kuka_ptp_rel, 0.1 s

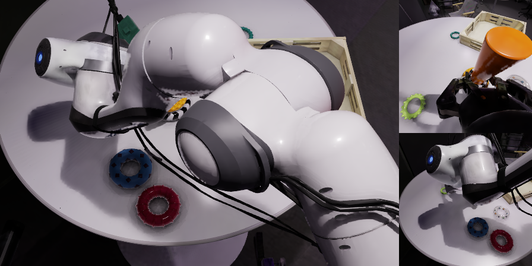R joints 29 53 10 -81 -55 108 -49, 630 266 72, 27 -65 -71, -91 -42 4, 61. Camera -44 265 979, 51 -5 -86, -10 -100 0

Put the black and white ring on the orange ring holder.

PTP_REL {A1 -0.07, A2 0.27, A3 0.05, A4 0.27, A5 0.13, A6 -0.03, A7 -0.24}
GRIP(20.2)
